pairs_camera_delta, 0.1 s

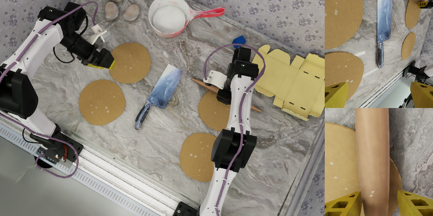R 246 -56 1073, 0 23 97, 45 -87 20, 39. L -191 -142 952, 64 47 61, 62 15 -77, 70. Camera 1062, 0 -21 -98

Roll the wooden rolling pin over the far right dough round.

R: grip=-2 | L: position x=+0 y=+0 z=+0 grip=+1
